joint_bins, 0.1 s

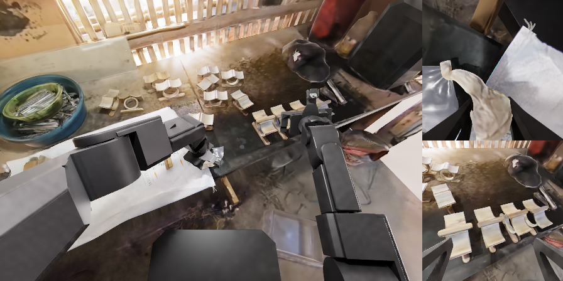R joints -7 8 -1 -87 1 1 35, 614 -276 224, 85 -10 -52, -2 -99 16, 99. L joints 43 -3 -77 37 -34 -60 8, 512 51 32, -13 -16 -98, -80 60 1, 40. Torso joints 60. Base. Camera 218 24 726, 50 -1 -87, 0 -100 1

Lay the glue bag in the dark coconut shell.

128 128 128 128 128 128 128 252 128 121 134 141 134 117 117 87 128 128 128 128
